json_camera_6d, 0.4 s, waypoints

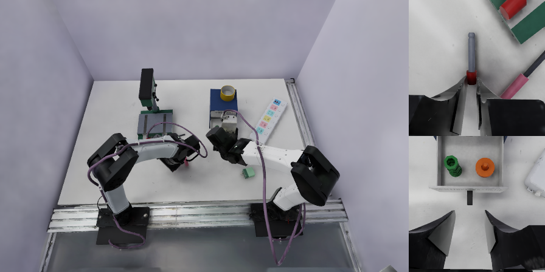R 85 24 975, 1 -37 93, 100 1 0, 46. L -147 131 999, -40 18 90, 62 -67 41, 16. Camera 954, 1 -51 -86
{"right": {"position": [0.085, 0.024, 0.975], "rotation": [0.008, -0.931, -0.366, 1.000, 0.010, -0.003], "gripper": 0.046}, "left": {"position": [-0.147, 0.131, 0.999], "rotation": [-0.678, -0.719, -0.153, 0.620, -0.671, 0.408], "gripper": 0.016}}

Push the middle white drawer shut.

{"right": {"position": [0.085, -0.014, 1.009], "rotation": [0.012, -0.933, -0.359, 1.000, 0.012, 0.001], "gripper": 0.046}, "left": {"position": [-0.147, 0.131, 0.999], "rotation": [-0.674, -0.722, -0.155, 0.624, -0.670, 0.403], "gripper": 0.034}}
